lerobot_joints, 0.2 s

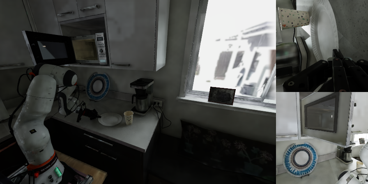R joints -13 26 43 -134 -83 92 66, 484 18 40, 32 -86 -39, -13 37 -92, 1. Camera -188 -683 644, 86 36 -36, 38 -92 -2
{"j1.pos": -12.8, "j2.pos": 26.4, "j3.pos": 43.1, "j4.pos": -133.7, "j5.pos": -82.7, "j6.pos": 92.0, "j7.pos": 66.4, "grip.pos": 1}

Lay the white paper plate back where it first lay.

{"j1.pos": -12.9, "j2.pos": 26.3, "j3.pos": 43.1, "j4.pos": -134.4, "j5.pos": -83.1, "j6.pos": 92.5, "j7.pos": 66.6, "grip.pos": 0}
